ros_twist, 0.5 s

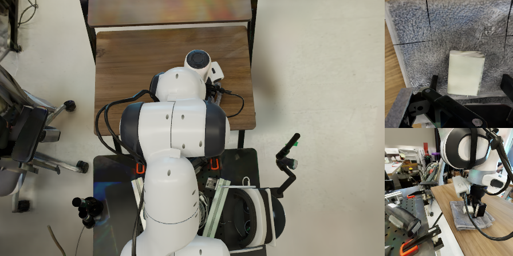R 555 -62 15, 0 -1 -100, 36 93 -1, 88. Camera 99 -47 1297, 25 0 -97, -1 -100 -1

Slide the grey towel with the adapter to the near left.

twist: {linear: {x: -0.001, y: 0.115, z: 0.000}, angular: {x: 0.00, y: 0.00, z: 0.25}}
gripper: {position: 0.088}
